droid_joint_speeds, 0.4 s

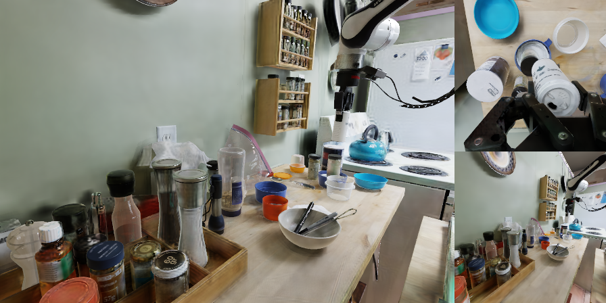R joints -7 -16 -19 -134 -4 121 -23, 423 -203 270, 4 1 -100, 0 100 1, 49. Camera 123 733 334, 67 -72 -21, -73 -68 1

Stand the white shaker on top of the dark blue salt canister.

[-0.11, 0.60, -0.18, 0.61, 0.26, -0.06, -0.42, 0.91]
